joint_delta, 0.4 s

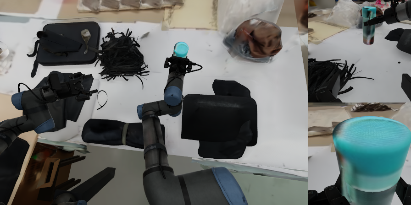R joints -72 -135 -85 14 69 10, 894 -261 187, 90 -9 -43, -10 -99 0, 72. L joints -69 -115 -110 -20 20 59, 683 157 238, 47 -82 -32, -86 -51 4, 87. Camera 467 -195 870, 22 7 -97, 11 -99 -4

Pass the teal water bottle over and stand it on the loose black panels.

R506530486485495503460 L484504498472493552499
